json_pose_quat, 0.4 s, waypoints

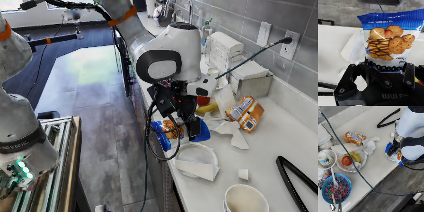R 494 -36 97, 7 0 -100, -7 100 -1, 80. Camera 299 -532 564, 17 81 -56, 97 -23 -3
{"arm": {"position": [0.494, -0.036, 0.097], "rotation": [0.034, -0.036, 0.999, -0.003], "gripper": 0.080}}

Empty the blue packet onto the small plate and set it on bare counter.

{"arm": {"position": [0.472, -0.088, 0.102], "rotation": [0.023, -0.232, 0.972, -0.002], "gripper": 0.039}}
